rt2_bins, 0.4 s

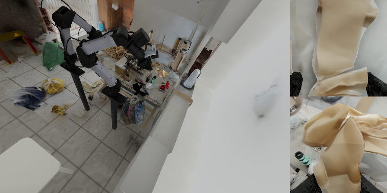R 120 -423 336, 41 -63 -65, -86 -50 -5, 39. L 269 255 14, 2 15 -99, 98 -18 -1, 73. Camera -456 -611 798, 60 16 -78, 50 -84 20

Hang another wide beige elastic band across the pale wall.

0 113 98 122 132 130 94 159 129 128 138 128 127 128 55
